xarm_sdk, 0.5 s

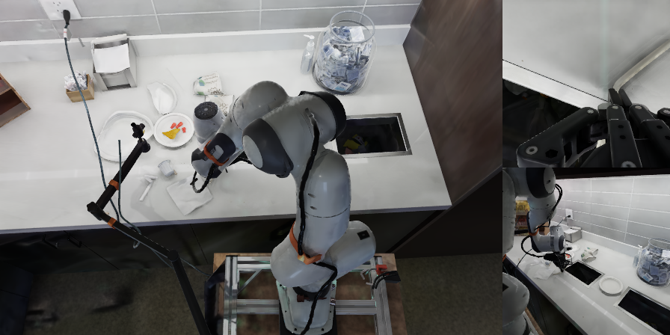R 402 303 14, 0 0 -100, -44 90 0, 4. Camera -231 168 1257, 45 0 -89, 1 -100 0
arm.set_servo_cartesian([402.1, 302.6, 14.5, -180.0, 0.1, -153.6])
arm.set_gripper_position(41)

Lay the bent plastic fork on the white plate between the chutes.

arm.set_servo_cartesian([402.0, 278.2, 81.2, -179.9, 0.1, -153.6])
arm.set_gripper_position(5)
